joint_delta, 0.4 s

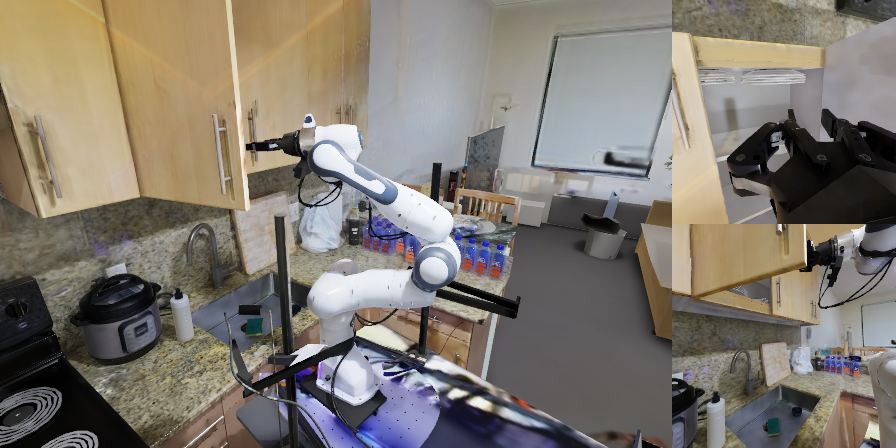R joints 22 -81 -10 -147 19 149 -25, 306 62 734, 86 51 -10, -51 86 2, 40. Camera -667 680 883, 66 -67 -34, -71 -70 0

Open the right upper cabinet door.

R449602476556471512500499
